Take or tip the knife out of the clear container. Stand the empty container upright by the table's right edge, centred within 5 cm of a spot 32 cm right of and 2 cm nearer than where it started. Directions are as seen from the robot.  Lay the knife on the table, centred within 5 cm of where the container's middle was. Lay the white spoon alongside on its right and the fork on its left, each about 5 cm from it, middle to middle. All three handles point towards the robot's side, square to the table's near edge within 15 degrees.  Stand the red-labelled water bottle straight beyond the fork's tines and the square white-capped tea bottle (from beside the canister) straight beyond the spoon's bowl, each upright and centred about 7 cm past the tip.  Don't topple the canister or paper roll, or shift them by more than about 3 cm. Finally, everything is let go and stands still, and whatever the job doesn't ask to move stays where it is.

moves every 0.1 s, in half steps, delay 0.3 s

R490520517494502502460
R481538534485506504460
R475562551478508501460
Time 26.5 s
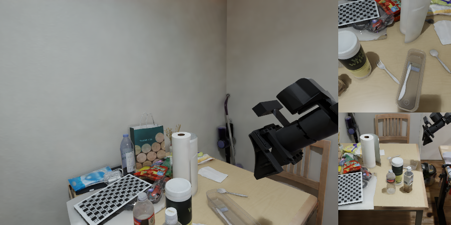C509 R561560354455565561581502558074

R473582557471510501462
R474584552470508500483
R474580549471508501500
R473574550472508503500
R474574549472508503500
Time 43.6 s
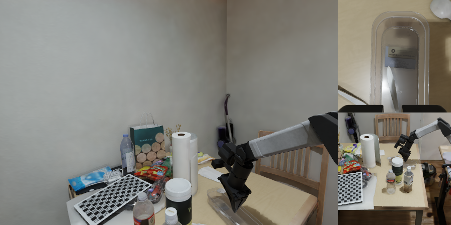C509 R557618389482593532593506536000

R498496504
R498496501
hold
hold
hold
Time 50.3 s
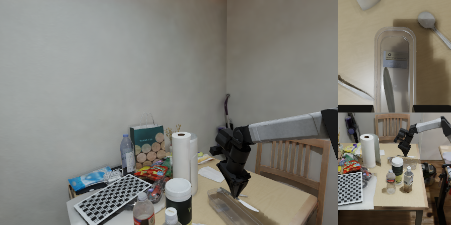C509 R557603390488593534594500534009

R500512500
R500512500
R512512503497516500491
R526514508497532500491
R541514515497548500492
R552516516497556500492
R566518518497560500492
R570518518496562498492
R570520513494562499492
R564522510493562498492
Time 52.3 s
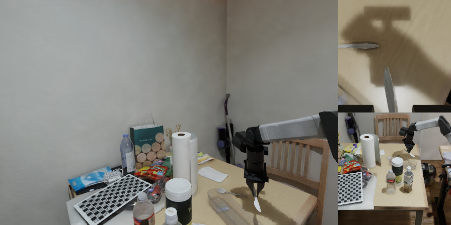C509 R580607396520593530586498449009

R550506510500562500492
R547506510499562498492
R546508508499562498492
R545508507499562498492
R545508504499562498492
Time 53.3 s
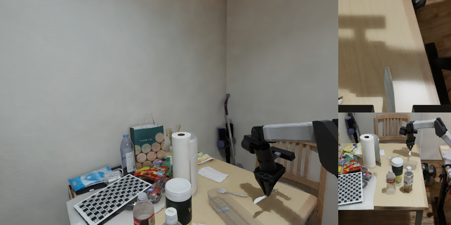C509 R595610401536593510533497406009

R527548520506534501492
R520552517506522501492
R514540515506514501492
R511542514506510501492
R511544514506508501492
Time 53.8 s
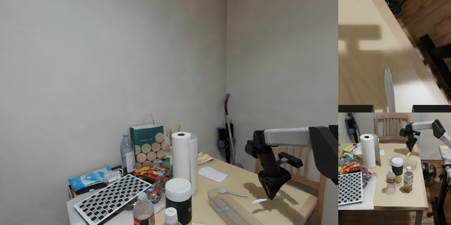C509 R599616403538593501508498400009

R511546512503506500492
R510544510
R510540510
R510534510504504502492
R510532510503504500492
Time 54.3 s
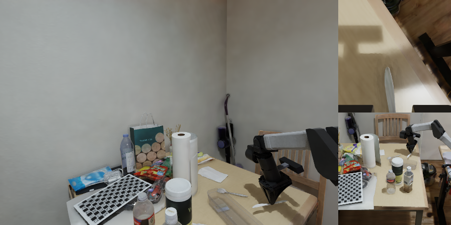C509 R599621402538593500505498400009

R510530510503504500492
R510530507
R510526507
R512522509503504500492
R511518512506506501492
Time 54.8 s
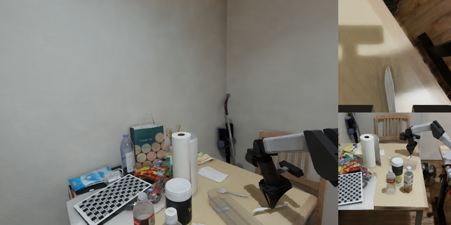C509 R600625402538592499505496400009

R510516513506504501492
R510516513506504501492
R511514512504504502492
R510512510
R506510505
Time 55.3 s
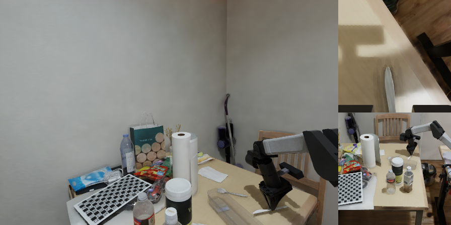C509 R600626401538592498505496400009

R501508502
R496506498
R496502498
R496500498
R496498498
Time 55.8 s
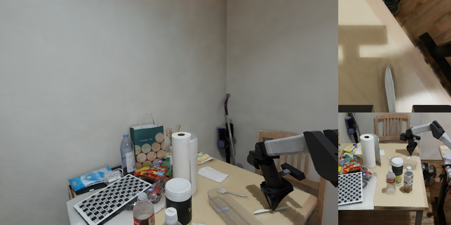C509 R602628403538593500503498400009

R494498499
R496498498
R497498500
R497498500500500500530
R497498500500500500530
R499498498500500500526
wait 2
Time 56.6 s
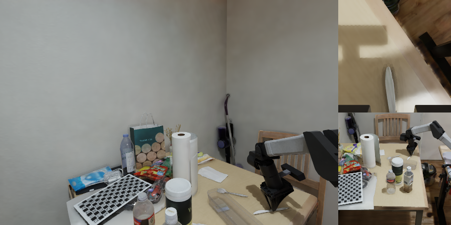C509 R602628403538593499503498400023

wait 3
R495470494497500500500
R490440490494500499500
R478410491496492498500
R466390498499482498500
R454414489499466498500
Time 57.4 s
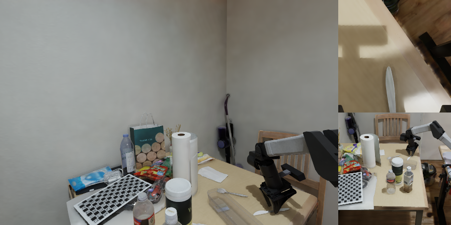C509 R602628402538593499503498400039

R451438481496454495500
R454454475495446494500
R458452477498442494500
R460448487505440494500
R460442503511440494500
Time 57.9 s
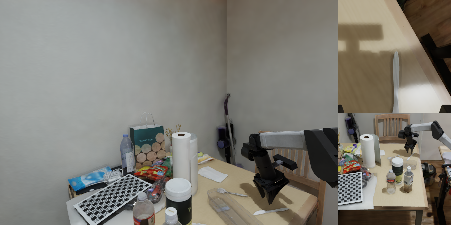C509 R594619402538593502516496401039

R458442511516440495500
R457446512516440495500
R457450509514440495500
R457450512514440495500
R457450512516440495500
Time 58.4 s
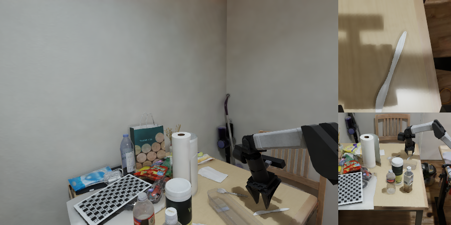C509 R586618395537592509548489413039

R456448508516440495500
R456446508516440495500
R454444512518440497500
R453446510518440497500
R452448509518440497500
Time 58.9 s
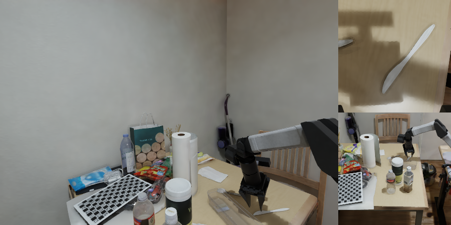C509 R577617392533592520575488434039

R449450508517440500500
R446452508516440501500
R444452504516438501500
R444450504515438504500
R442450503515438504500
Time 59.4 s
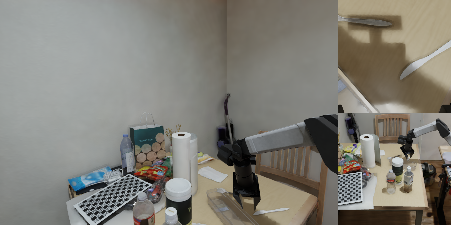C509 R569615389526591532592487463039

R441448504515438504500
R441448504516440505500
R444450502516444505500
R454450505515454506500
R459452508515462506500
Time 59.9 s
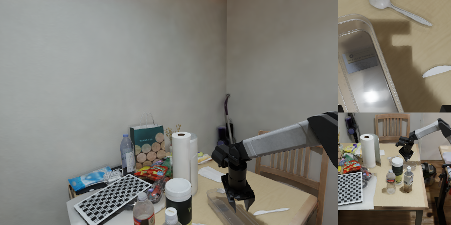C509 R561615386514591540599486497039

R464452509515468506500
R468454507514470505500
R468454504512472506500
R468452504512472506500
R470452503512474506500
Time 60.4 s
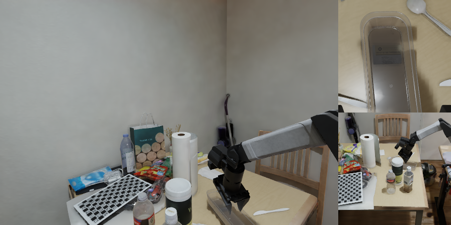C509 R555614385504590544597487519039

R472452503512478506500
R478454507512484506500
R482456509512488506500
R486456508512490506500
R486456508510492507500
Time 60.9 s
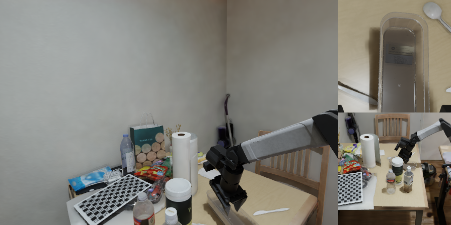C509 R552614384499590544594486530039

R486456508510492507500
R487460510510494507500
R489472508508496504500
R495490504
R500504500
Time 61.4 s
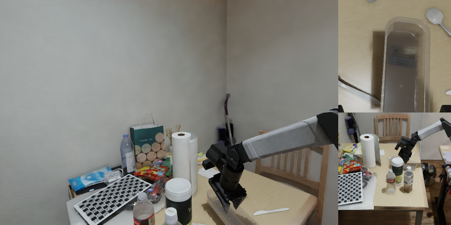C509 R551612384497589545594487533039

R502508499
R502508499
R502508499
R502508499
R502508499
R502508499
R502508499
R502508499
R502506499
R490518500500510500500
R478530504501518502500
R476544505502516503500
R478548511505512504500
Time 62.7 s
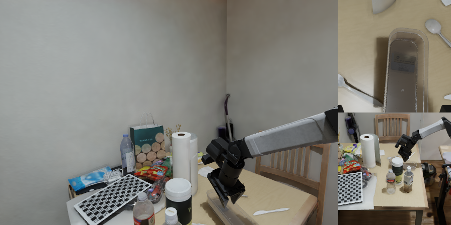C509 R550607385493587549593488534039

R488540517507508502500
R496538518508508501500
R503540510506506498500
R510542503503506498500
R512538499502506496500
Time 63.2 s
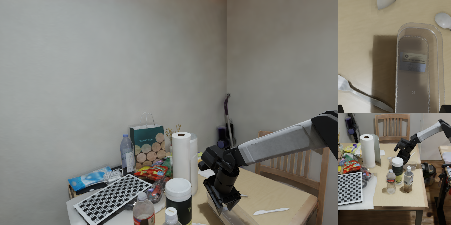C509 R545614385493587548594490531039

R512534499502506496500
R510532500501506494500
R512532499499506496500
R512532499499506496500
R512526499501506494500
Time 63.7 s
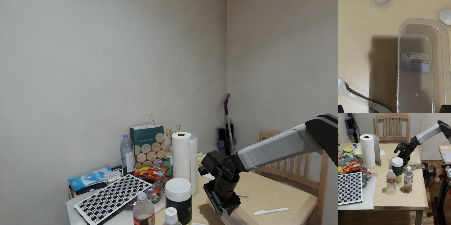C509 R545618385493587549595490531039

R510522500502506496500
R510520500502506496500
R510518500502506496500
R510518500502506496500
R510518500502506496500
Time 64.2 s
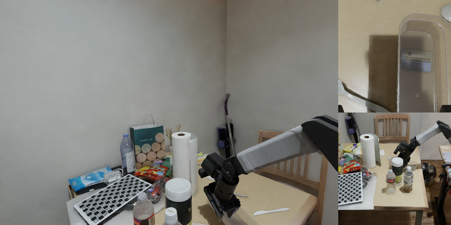C509 R546621384494587548595489531039

R509516498
R506510498
hold
R500496503
R498496501
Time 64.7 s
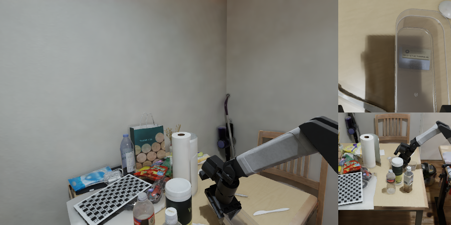C509 R547623384497587549595488529039

hold
hold
R500498500498498501461
R500498500498498501461
R500498500498498501476
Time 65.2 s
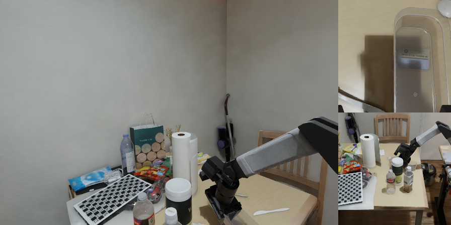C509 R547623384497587549595487528039

hold
hold
hold
hold
R506472488495498496499
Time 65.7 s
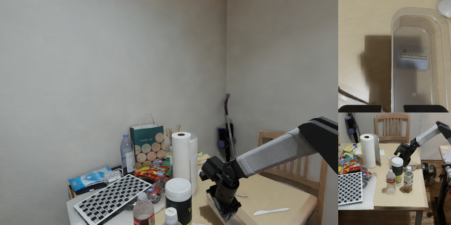C509 R547623384497587549595487528001

R513446478490498493499
R513408488491494494499
R510372503496490498499
R524378529505484504499
R544396552510482507499
R568420564513482508499
R582446564510484503499
R580458558510484503499
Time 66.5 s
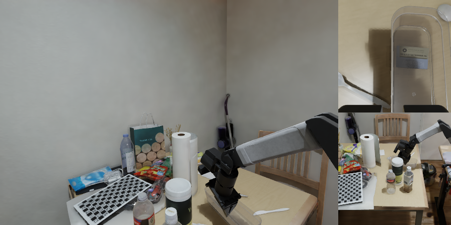C509 R548615384496589544593487534001

R571462552510482503499
R540460537511484504499
R541456542512486506499
R547458547512486506499
R560458555512486506499
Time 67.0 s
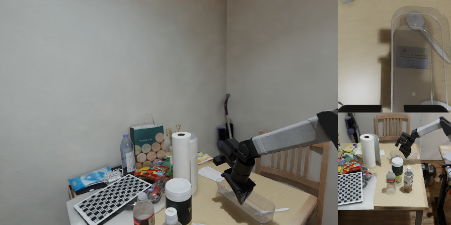C509 R566612394494590543591488539001

R549458549514490505499
R552458554514490505499
R552460556514488505499
R558462564514486505499
R540464557512488503499
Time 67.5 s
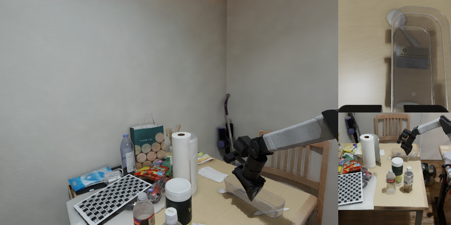C509 R578613399491591541590490543001

R552472556510490503499
R557486550506488501499
R566494548501486502499
R577496547500486500499
R582494546497488500499
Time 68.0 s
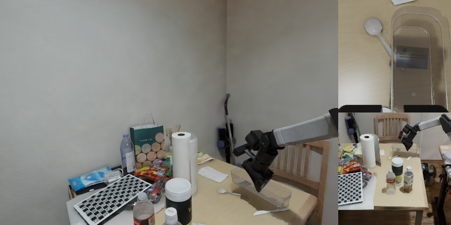C509 R588609407487589544588490546001

R579492543497486500499
R573492545500488500499
R569494546500488500499
R569496546502490499499
R547494533502490499499
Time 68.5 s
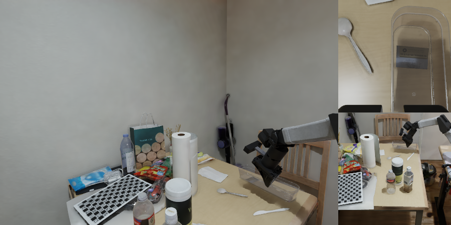C509 R604611417484588544586490550001

R535510524503494500499
R525522521503496500499
R522526526
R513528525506498501499
R513518525507500500499
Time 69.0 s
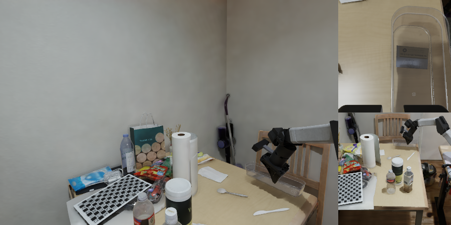C509 R616612425483588545585490552001

R512506523512502499499
R509508523512502499499
R509514516507500500499
R508512511
R508512511
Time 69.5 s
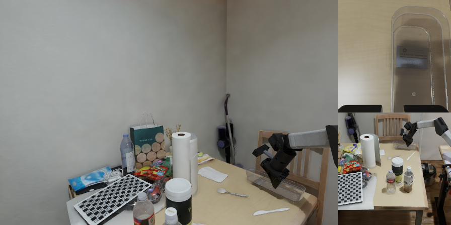C509 R617619425482588544585491553001

R507516510
R508520504502500499499
R509512508
R508506511
R508506511
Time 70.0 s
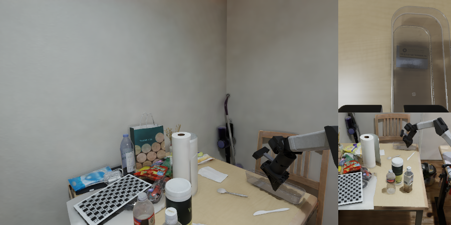C509 R617622425482588544585491553001

R508504511
R508504511
R508504511
R507504510
R508502507
R505500504
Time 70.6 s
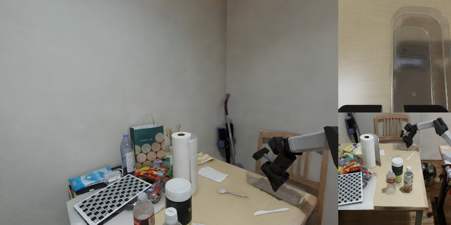C509 R617623425482588544585491553001

hold
hold
hold
hold
R498500501500500500529
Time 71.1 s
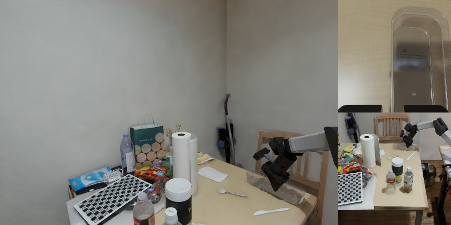C509 R618623426483588545585490552001

R498500501500500500529
R500500500500500500523
hold
hold
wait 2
R501476484494500502500
